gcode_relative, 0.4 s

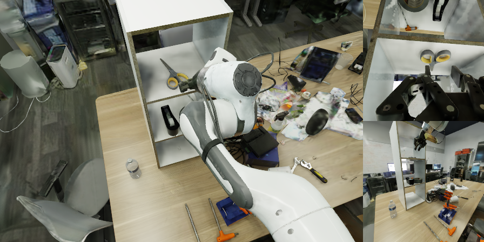R 731 43 697, 71 12 -69, -16 99 1, 44. Camera 201 223 1264, 55 -15 -82, -28 -96 -1

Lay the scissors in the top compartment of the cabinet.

G91 G1 X0.4 Y0.0 Z0.0 A0.0 B0.0 C0.0 S43.7
